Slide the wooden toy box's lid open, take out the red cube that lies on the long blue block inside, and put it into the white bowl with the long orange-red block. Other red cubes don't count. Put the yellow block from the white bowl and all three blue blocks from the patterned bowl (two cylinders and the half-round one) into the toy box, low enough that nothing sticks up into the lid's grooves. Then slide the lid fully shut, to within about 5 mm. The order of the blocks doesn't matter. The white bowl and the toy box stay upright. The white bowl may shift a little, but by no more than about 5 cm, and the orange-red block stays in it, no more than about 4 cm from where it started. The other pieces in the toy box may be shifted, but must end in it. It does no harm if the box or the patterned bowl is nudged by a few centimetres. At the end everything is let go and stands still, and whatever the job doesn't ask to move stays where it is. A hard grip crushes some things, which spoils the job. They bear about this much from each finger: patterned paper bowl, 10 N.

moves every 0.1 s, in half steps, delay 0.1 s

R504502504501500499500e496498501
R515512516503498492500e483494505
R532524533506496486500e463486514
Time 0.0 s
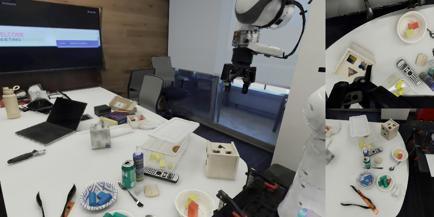C519 R569550425493599488411488455088e622456326

R555542553509490475500e437478528
R573560571512484466500e415472544
R588576584509478460500e400470567
R595592589503470458500e394470592
R599608590498464458500e397474618
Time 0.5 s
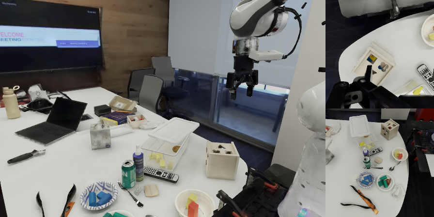C519 R580557434510599493414505450088e612453331

R597622584490456462500e411482641
R587636577483450469500e432492659
R571646570479444479500e459504672
R550652560476442493500e490514678
R526654553474440505500e521526676
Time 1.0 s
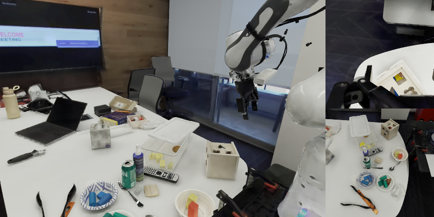C519 R598580445534594493434519427088e599451352

R500650545477440517500e548536666
R478640541483440525500e569544651
R457624542487442535500e593550632
R434608545494442545500e615554614
R420586547499450551500e626556595
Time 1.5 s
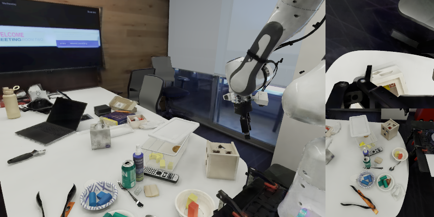C519 R598607449526596492466502406088e606456378

R417558550505460548500e621554572
R423532550508468543500e607548549
R433514546510474535500e586540533
R450504538508482526500e562530520
R467500529507488516500e539520512
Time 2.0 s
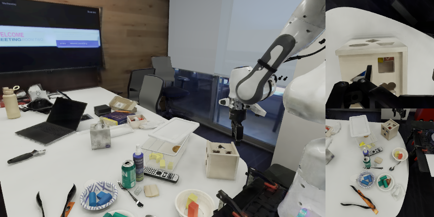C519 R587615454504600497484498401088e622463388

R480498522507492510500
R487496518506494506500
R493494515504496504500
R496494516504496504500
R496494516504496504500
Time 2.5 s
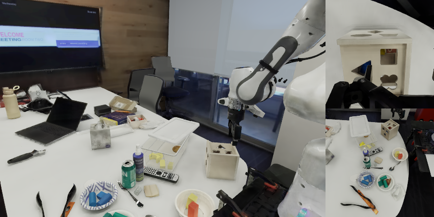C519 R585615455501600498486498401088e625465389

R496496513
R497500508
R497502503
hold
hold
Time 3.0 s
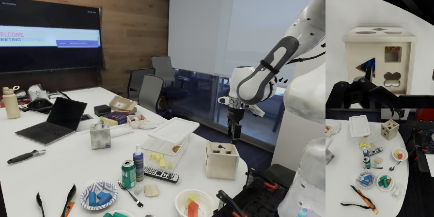C519 R584614457500600500488500401088e626465389

hold
hold
hold
R501510501501500499478
R501520504501500499478
R501530504500502500460
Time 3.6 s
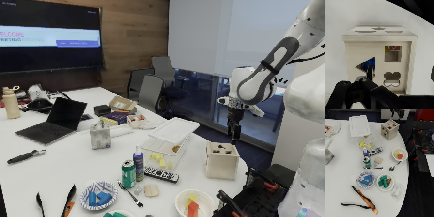C519 R584615457500600501489500401074e627466390

R500538506499504499471
R496542507499506499460
R494544508499506499470
R494544508500506500460
R496544510500506500469
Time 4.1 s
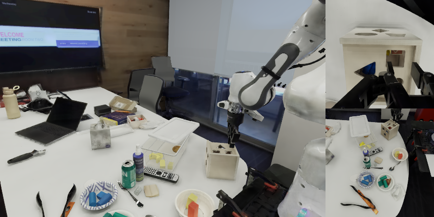C519 R585620457500600500490500401027e628469394

R497544508500506500478
R499544507499506499488
R499546504
R499546504
R499544504
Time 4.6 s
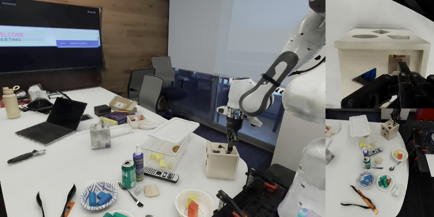C519 R585627458499600499490499401000e630475399

R500542503
R499532504
R499520504
R500510506
R503506506
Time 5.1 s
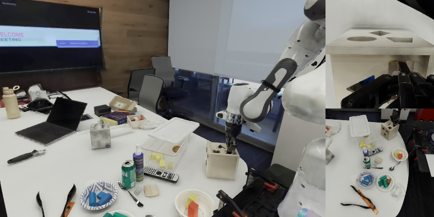C519 R584633457499600499489499401000e631479403

R503504506
R503504503
hold
hold
hold
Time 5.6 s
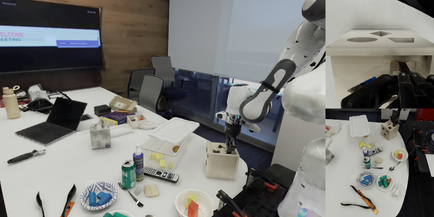C519 R584634458500600499487499401000e630479404

R504496501
R504496501
R503496500
R503496500
R501496499
R504496518
R507496538
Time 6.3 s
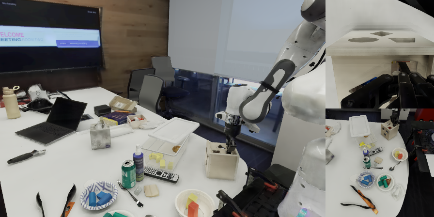C519 R584634458500600499487499401000e629479404

R511498560
R509500572
R506506569
R502510562494496500500
R495514538493496501500
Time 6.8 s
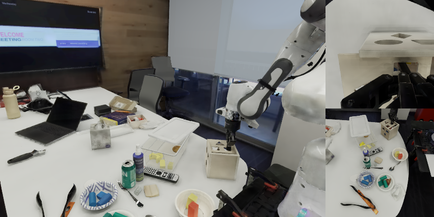C519 R587632469501600503486503401000e630480405

R493514518491496503500
R490492504491498503500
R489468494491498503500
R482454470493498501500
R479446445493496499500
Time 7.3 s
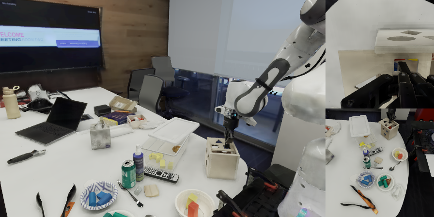C519 R586631474499600503486503401000e630481406

R477460408492496497500
R473474384492496497500
R481504398492500497500
R487528426
R495542458
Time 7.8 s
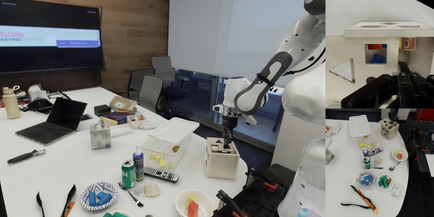C519 R581627461500600501488501401000e628476402

R499552479
R494542489
R492530494
R493518518
R495512538
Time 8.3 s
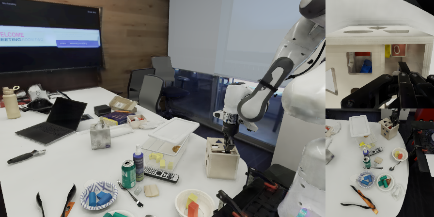C519 R581632457501600500487500401000e627477404

R498512558
R499514565
R501516569
R502518571494496500500
R499516562493496501500
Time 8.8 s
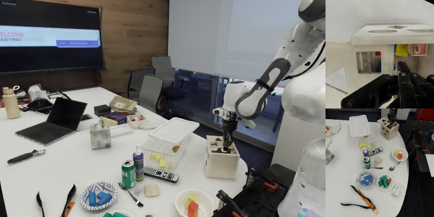C519 R583632469501600503486503401000e628481406

R497516551493496501500
R494516531491498503500
R491516514491498503500
R491514503490498501500
R490512498490496501500
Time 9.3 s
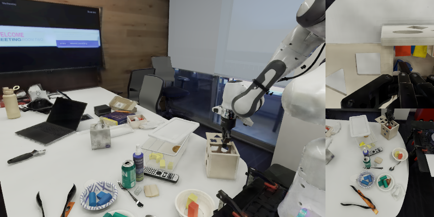C519 R584633476500600504486504401000e629484409

R492510497492496500500
R490508496492498500500
R492506497493498501500
R494506497
R499504499
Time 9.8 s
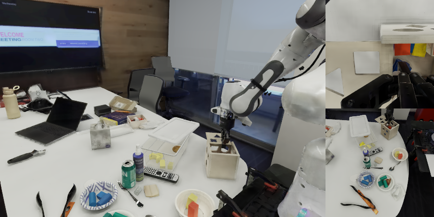C519 R583634476500600500487501401000e630485410

hold
hold
R503498497
R503496497
R501496499
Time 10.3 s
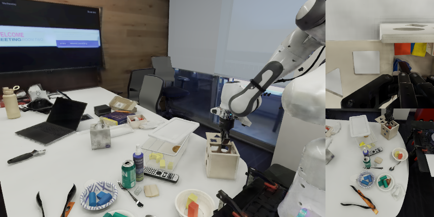C519 R583634476500600499487499401000e630486410

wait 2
R500498497
R500500497
R502496487502484487500
R502494479502468476500
R503492475502452462500
